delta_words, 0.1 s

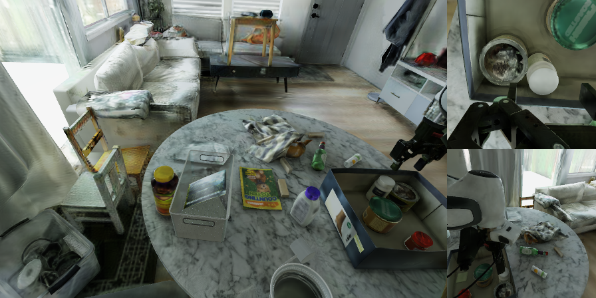R 578 424 473, 2 100 0, -100 2 -5, 72. Camera 595, 3 63 78, 100 -5 0

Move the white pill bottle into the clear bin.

R left 4 down 11 away 15 cw 3 tipleft 1 close 1
